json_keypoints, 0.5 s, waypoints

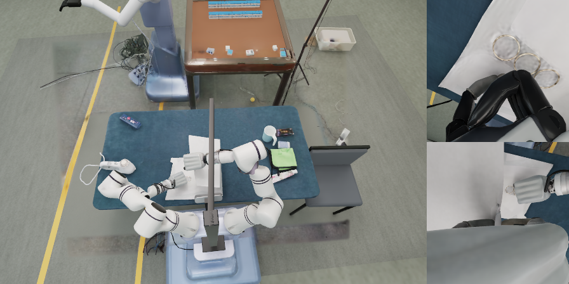R 282 76 287, 9 2 -100, -15 99 1, 8, tips -13 99 110, -31 110 139, -28 70 86, -43 79 73, -62 80 69. L 271 193 5, -22 4 -97, 47 -87 -15, 0, tips 13 99 104, 41 102 135, 33 78 77, 44 84 63, 57 82 49. Camera -166 0 1375, 47 -3 -88, -7 -100 -1
{"right": {"points": [271.3, 73.2, 406.4, 283.9, 61.8, 286.8, 279.6, 89.7, 287.0], "thumb": [-13.5, 99.3, 110.3], "index": [-30.5, 109.9, 138.8], "middle": [-27.6, 70.0, 85.8], "ring": [-43.3, 79.1, 73.4], "little": [-61.9, 79.8, 68.8]}, "left": {"points": [297.3, 187.6, 121.8, 275.5, 184.1, 3.4, 266.0, 201.5, 6.4], "thumb": [13.0, 98.8, 104.2], "index": [41.1, 101.6, 134.9], "middle": [32.9, 78.5, 77.1], "ring": [43.9, 84.5, 63.2], "little": [56.7, 81.9, 49.1]}}

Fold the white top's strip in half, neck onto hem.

{"right": {"points": [276.4, 124.0, 372.9, 287.1, 115.8, 253.2, 283.7, 135.5, 253.2], "thumb": [-13.7, 99.2, 110.7], "index": [-30.5, 110.1, 138.9]}, "left": {"points": [298.4, 203.8, 137.3, 276.3, 199.3, 19.1, 265.9, 216.2, 22.1], "thumb": [13.3, 98.7, 104.8], "little": [56.7, 81.9, 49.0]}}
